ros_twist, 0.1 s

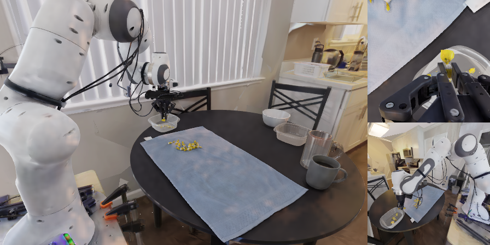R 543 421 106, 8 9 -99, -68 73 1, 13. Camera 58 -499 528, 51 76 -40, 83 -55 0

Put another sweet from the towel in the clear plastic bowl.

twist: {linear: {x: 0.072, y: 0.173, z: -0.029}, angular: {x: 0.10, y: 0.02, z: -0.86}}
gripper: {position: 0.000}
